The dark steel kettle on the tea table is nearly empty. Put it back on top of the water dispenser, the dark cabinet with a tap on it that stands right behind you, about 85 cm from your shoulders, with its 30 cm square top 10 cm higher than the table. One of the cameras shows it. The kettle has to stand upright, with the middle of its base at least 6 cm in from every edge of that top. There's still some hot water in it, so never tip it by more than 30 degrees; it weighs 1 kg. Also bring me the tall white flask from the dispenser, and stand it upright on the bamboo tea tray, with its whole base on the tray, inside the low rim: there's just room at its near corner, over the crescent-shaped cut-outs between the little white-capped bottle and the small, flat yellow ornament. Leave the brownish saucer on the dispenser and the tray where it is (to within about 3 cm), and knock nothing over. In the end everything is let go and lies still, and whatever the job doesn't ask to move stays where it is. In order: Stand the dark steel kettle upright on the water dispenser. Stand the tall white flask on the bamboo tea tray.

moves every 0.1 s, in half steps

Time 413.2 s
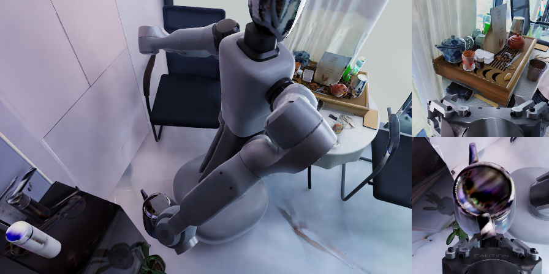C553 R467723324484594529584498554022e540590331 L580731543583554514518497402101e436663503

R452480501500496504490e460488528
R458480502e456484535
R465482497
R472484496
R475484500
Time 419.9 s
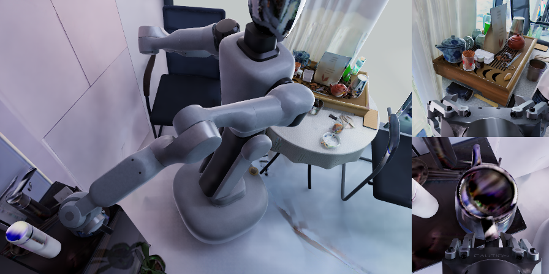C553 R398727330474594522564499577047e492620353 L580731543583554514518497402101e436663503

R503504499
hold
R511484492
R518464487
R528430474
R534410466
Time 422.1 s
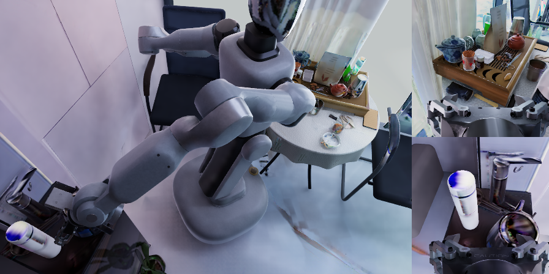C553 R389697319439579511518500598100e507598350 L580731543583554514518497402101e436663503

R459476491504470518500
R456478490503470520500
R457482491502474517500e495498509
R464488494500478513500
R470490497499482511500
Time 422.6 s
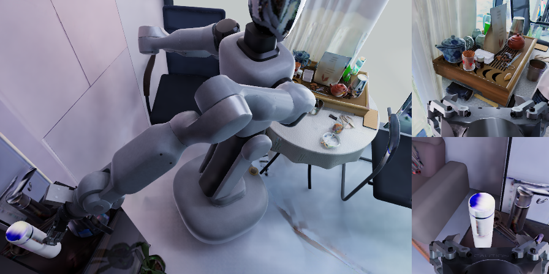C553 R379692316427568495494501600100e507597351 L580731543583554514518497402101e436663503

R485500503502492505500
R487500500502492505500e501508489
R484496496501490507500
R484496500502492505500
R488498498500492504500
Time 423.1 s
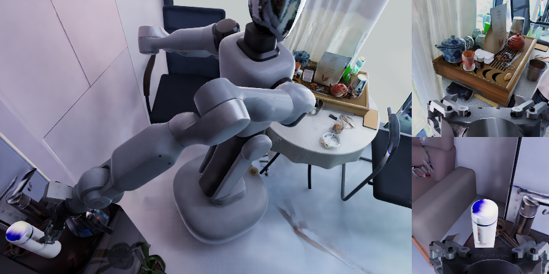C553 R375691315425565489486500599100e506598350 L580731543583554514518497402101e436663503

R488498498500494504500
R488498501500494504500
R488498498500494504500
R486496501500494504500
R493498501e500506491
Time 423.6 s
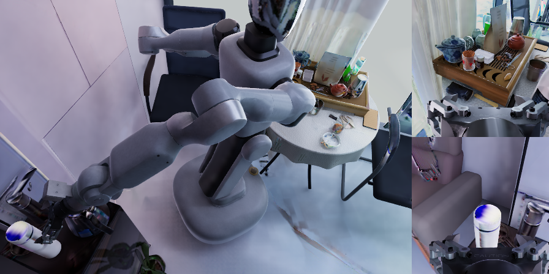C553 R373691314423562485481500598100e505599351 L580731543583554514518497402101e436663503

R496500503e503504490
hold
hold
hold
hold
R481518492
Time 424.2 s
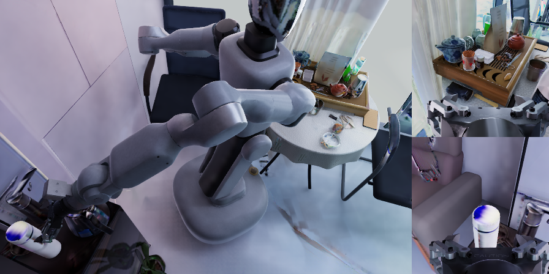C553 R372691314423562485481500598100e504601350 L580731543583554514518497402101e436663503

R459536487
R448548490
R450540491
R465522493
R471516495
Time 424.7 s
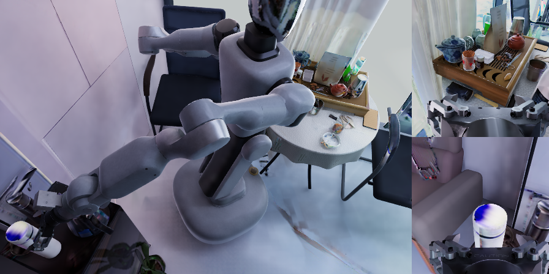C553 R363701311423562485480500598100e497614350 L580731543583554514518497402101e436663503

R470516497
R472518501
R478514499
R479508500
R484508500502500501485
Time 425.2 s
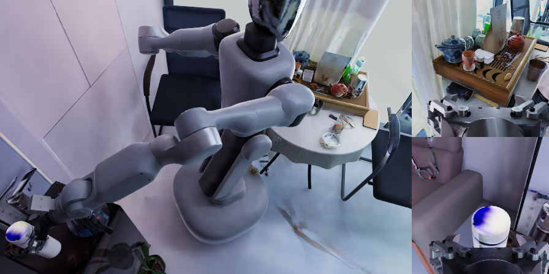C553 R357705310423562485480500598099e493622351 L580731543583554514518497402101e436663503

R486506501502500501485
R487504502500500500488
R486504504
R486506504
R490506501
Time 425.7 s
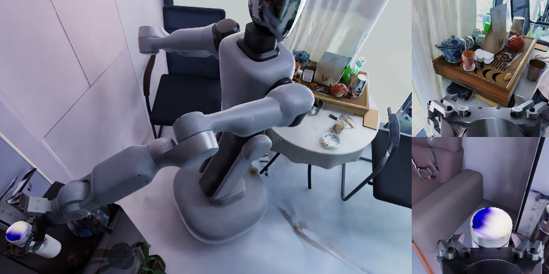C553 R355706310423562484480500598086e491626352 L580731543583554514518497402101e436663503

R494502503500502500460
R495498504500502500460
R498498504500500500460
R499500502500500500460
R499500502500500500460
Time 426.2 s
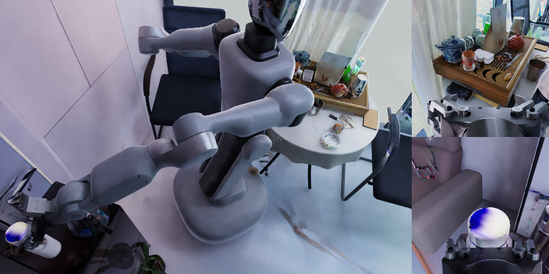C553 R354706310423562485480500598064e491627352 L580731543583554514518497402101e436663503

R499500502500500500460
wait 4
R499488502
R499476502
R514448503
R525420504
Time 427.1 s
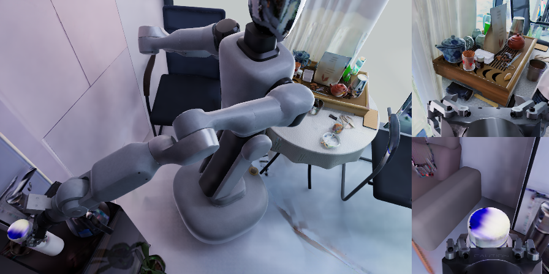C553 R357703312424564486481499598064e492623352 L580731543583554514518497402101e436663503

R515430497
R503464495
R499494497
R498492495
R498490495
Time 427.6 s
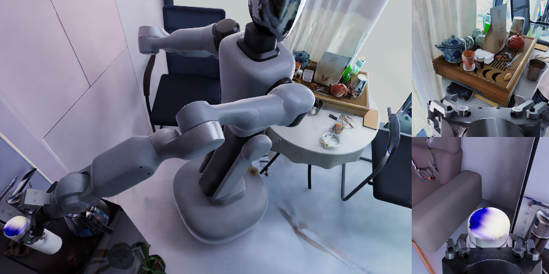C553 R358697311424563485481500598064e494616352 L580731543583554514518497402101e436663503

R497490496
R496490498
R498492499
R498496499
hold
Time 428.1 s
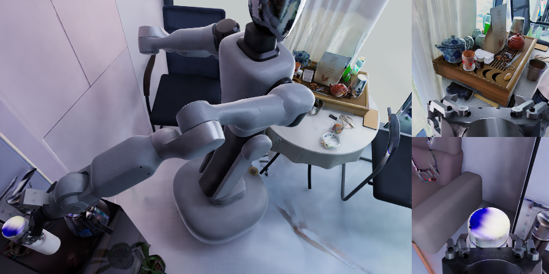C553 R358696311423562485480500598064e495616351 L580731543583554514518497402101e436663503

hold
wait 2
R520502488498504499490
R540502476498508499490
R563502464497510496490
R569500465497512496490
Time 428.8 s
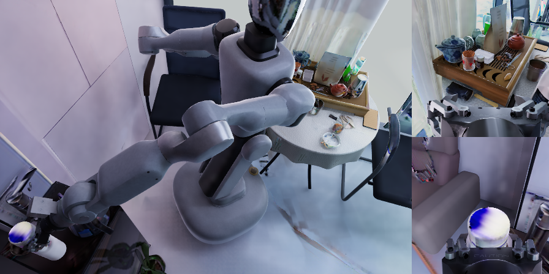C553 R366696306423563489487501599064e500611347 L580731543583554514518497402101e436663503

R567500473497512496490
R570500481498514499490
R574500490500514500490
R574502490501512498490e535462490
R574504494501512498490e531464497
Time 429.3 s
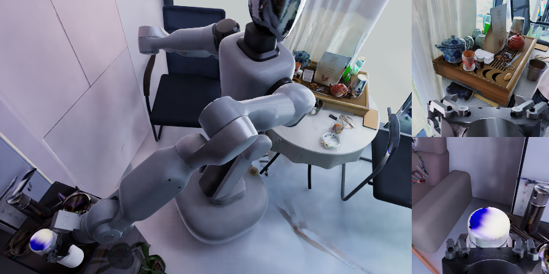C553 R383696302422562498499501600064e510602342 L580731543583554514518497402101e436663503

R576504498501514498490
R576506498501512498490
R575512500500510500490
R573516508502512501490
R573518508503510499490e527480496
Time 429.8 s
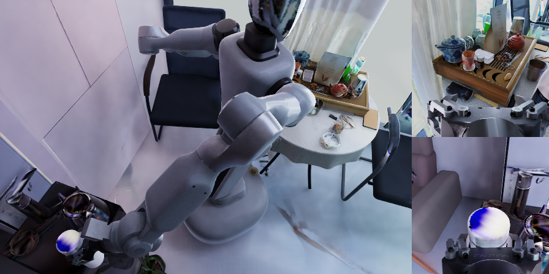C553 R401697302422562507510501599064e519596338 L580731543583554514518497402101e436663503

R572524510501508498490e521482500
R569528515501510498490
R568532517502510496490
R568536514501508498490
R565536519503508499490
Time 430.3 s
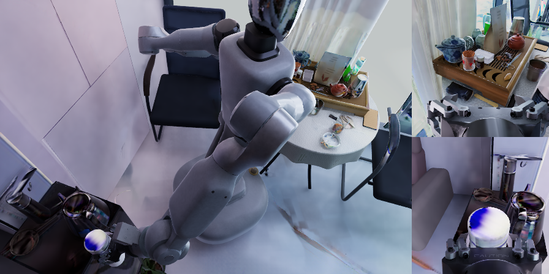C553 R417704305423562514518501598064e525593336 L580731543583554514518497402101e436663503

R565540519503508499490
R563540518501508498490
R563540523501506498490
R560540524503506499490
R563542523503506499490e527510476
